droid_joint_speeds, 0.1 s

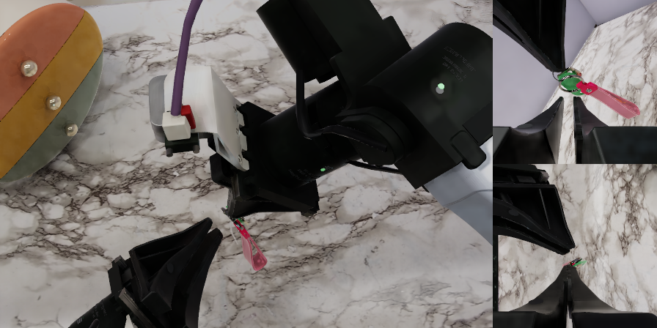R joints 33 111 121 -72 -41 -45, 309 3 263, -7 74 -66, 100 1 -9, 2. L joints -39 76 25 58 20 38, 288 33 226, 52 -85 13, -61 -47 -64, 12. Camera 142 0 754, 38 -2 -92, -10 -99 -2

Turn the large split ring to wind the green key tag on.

[0.00, 0.00, 0.00, 0.00, 0.00, 0.00, 1.00, 0.25, 0.12, 0.09, 0.07, 0.23, -1.81, 0.87]
